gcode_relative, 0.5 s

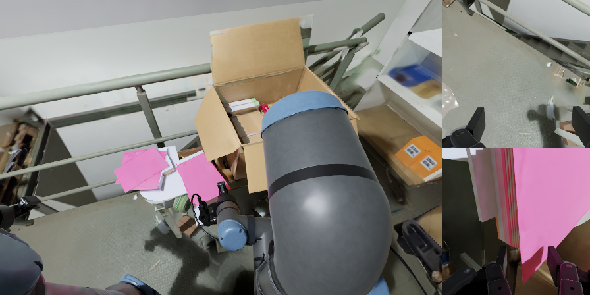R 415 -115 70, 73 -15 -66, 68 8 73, 44. L 458 542 191, 42 18 -89, 55 -83 9, 88. Camera 69 0 842, 58 -18 -80, -29 -96 0

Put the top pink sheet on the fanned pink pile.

T1 G91 G1 X4.2 Y-25.3 Z3.9 A-3.2 B-7.7 C-0.9 S29.8
